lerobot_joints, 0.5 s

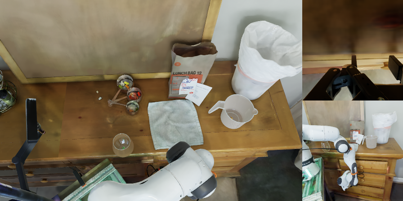R joints -2 100 3 -89 158 136 -37, 393 78 263, 54 27 -80, 73 -62 29, 54. Camera 55 -67 1871, 28 35 -89, 79 -62 0
{"j1.pos": -1.6, "j2.pos": 100.1, "j3.pos": 3.2, "j4.pos": -88.5, "j5.pos": 158.1, "j6.pos": 136.3, "j7.pos": -37.2, "grip.pos": 62}

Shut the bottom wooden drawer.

{"j1.pos": -1.8, "j2.pos": 100.7, "j3.pos": 3.4, "j4.pos": -87.7, "j5.pos": 158.3, "j6.pos": 136.7, "j7.pos": -37.8, "grip.pos": 63}
